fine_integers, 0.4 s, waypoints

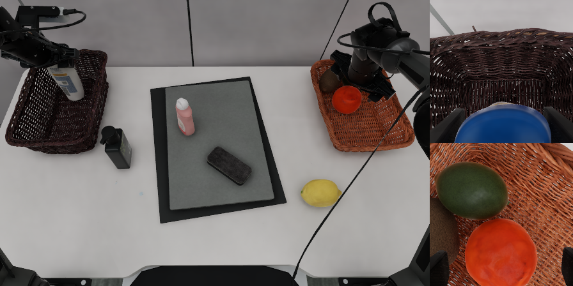R 489 -363 105, 26 -31 -91, -77 -64 0, 86. L 533 391 147, 48 1 -88, 1 -100 0, 59. Camera -3 2 688, 49 0 -87, 0 -100 0
48880,-36340,10547,26355,-12368,5628,8580,53335,39137,14653,-30383,-124,-7807,5894

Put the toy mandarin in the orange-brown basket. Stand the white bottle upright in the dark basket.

48881,-36340,10548,26355,-12368,5628,8658,53515,39134,14828,-30386,-185,-7931,1862
